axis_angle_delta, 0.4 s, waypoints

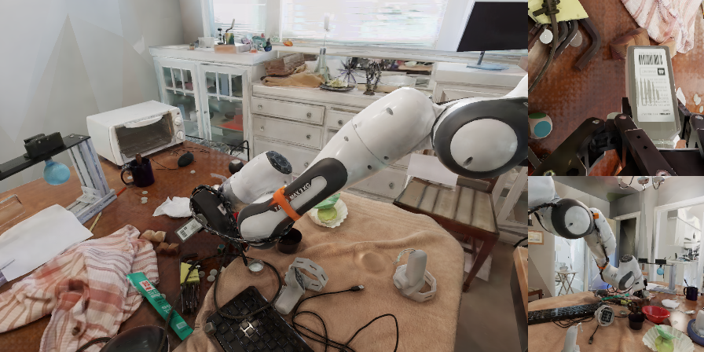R 887 98 90, 69 16 -70, 71 -1 70, 42. Camera 386 533 625, 45 -73 -51, -85 -52 -1

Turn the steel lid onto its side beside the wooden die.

position: 0.4 -1.1 0.2; rotation: -0.73 -0.13 0.67 40.2; gripper: 0.1
